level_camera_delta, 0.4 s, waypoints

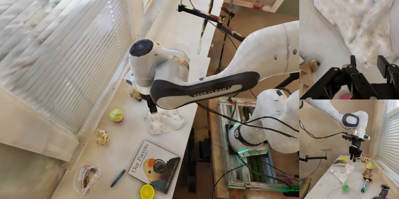R 15 682 305, 10 99 -8, 21 -10 -97, 42. Camera 799, 0 89 45, 100 -1 0

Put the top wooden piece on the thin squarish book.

R429509601508493511501
